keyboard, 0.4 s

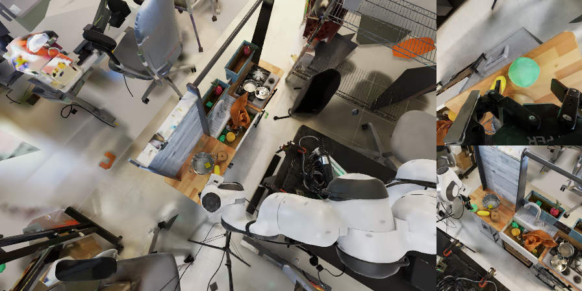R -39 961 22, -4 98 18, -90 4 -43, 86. Camera 1152, 0 96 27, 100 0 0

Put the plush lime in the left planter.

> d2 f30 w5 x1
